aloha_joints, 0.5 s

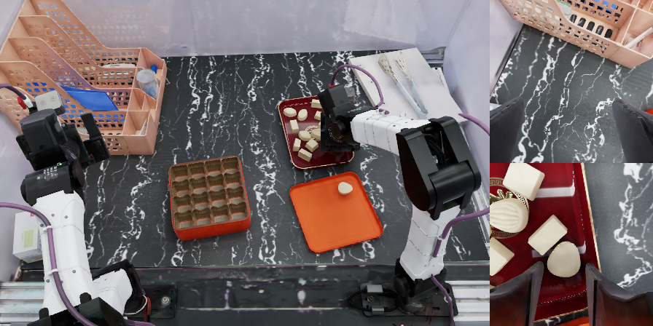R joints 21 107 66 -20 18 19, 398 -200 24, 54 -14 -83, -8 -99 12, 44. L joints 21 51 51 -33 -3 -1, 265 412 214, 77 33 -54, 40 -92 0, 91. Camera -222 25 929, 53 2 -85, 0 -100 -3
[0.364, 0.889, 0.889, -0.572, -0.045, -0.024, 0.99, 0.368, 1.867, 1.150, -0.349, 0.318, 0.329, 0.48]

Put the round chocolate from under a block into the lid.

[0.364, 0.889, 0.889, -0.572, -0.045, -0.024, 1.00, 0.368, 1.873, 1.150, -0.331, 0.318, 0.329, 0.48]
